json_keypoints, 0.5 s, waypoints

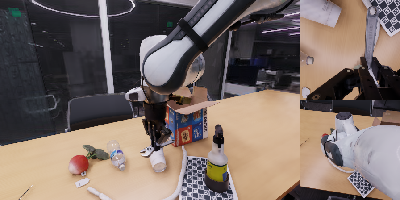R 450 247 201, 0 -2 -100, -98 -18 0, 15. Camera 56 434 501, 88 -38 -29, -40 -92 -2
{"arm": {"points": [449.7, 249.0, 320.7, 467.1, 250.0, 200.7, 432.3, 243.7, 200.8]}}

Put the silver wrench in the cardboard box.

{"arm": {"points": [564.8, 104.6, 410.1, 574.5, 106.1, 290.1, 554.5, 103.5, 290.2]}}
